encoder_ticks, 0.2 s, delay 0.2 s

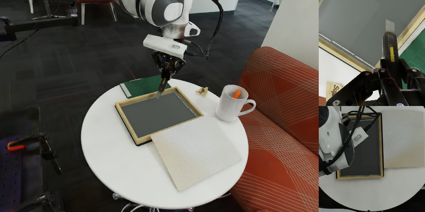R joints 3 40 13 -94 -10 133 -21, 667 175 117, -1 1 -100, -64 77 1, 25. Camera 326 -390 551, 37 64 -67, 90 -43 9
2082,2502,2199,981,1936,3566,1812,25

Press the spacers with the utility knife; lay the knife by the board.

2097,2604,2236,1161,1883,3479,1606,1
